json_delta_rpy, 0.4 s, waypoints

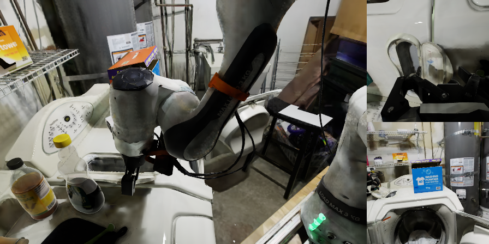R 370 420 68, 28 4 -96, -77 61 -20, 83. Camera -36 505 505, 71 -45 -54, -55 -83 -2

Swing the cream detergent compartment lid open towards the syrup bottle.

{"arm": {"position": {"x": -15.2, "y": -21.9, "z": 83.1}, "rotation": {"roll": -0.5, "pitch": -1.1, "yaw": -0.5}}}
